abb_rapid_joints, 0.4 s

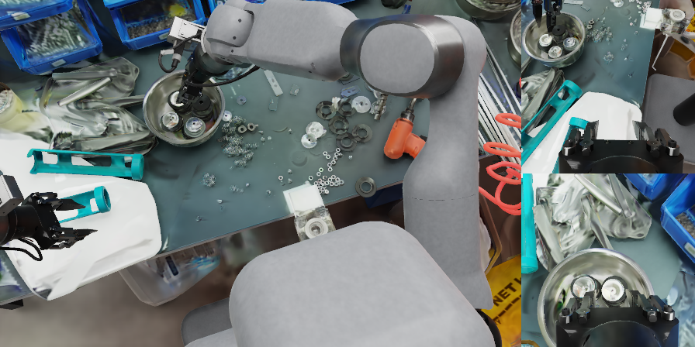R joints -121 -80 63 78 114 -25 -22, 600 30 90, 21 39 -90, 88 -48 0, 43. L joints 64 38 -22 -115 -71 11 54, 356 256 187, 10 -46 -88, -97 -23 1, 49. Camera 59 27 1076, 30 -10 -95, -31 -95 0
T_ROB_R: MoveAbsJ [-120.6,-80.2,63.4,78.2,113.6,-25.1,-22.4], vmax, fine, tool0;
T_ROB_R: g_MoveTo 43.2;
T_ROB_L: MoveAbsJ [63.5,37.7,-22.0,-115.3,-70.9,11.4,53.9], vmax, fine, tool0;
T_ROB_L: g_MoveTo 49.0;

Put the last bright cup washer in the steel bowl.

T_ROB_R: MoveAbsJ [-114.7,-72.8,57.8,82.0,88.7,-14.0,-43.9], vmax, fine, tool0;
T_ROB_R: g_MoveTo 44.2;
T_ROB_L: g_MoveTo 50.1;
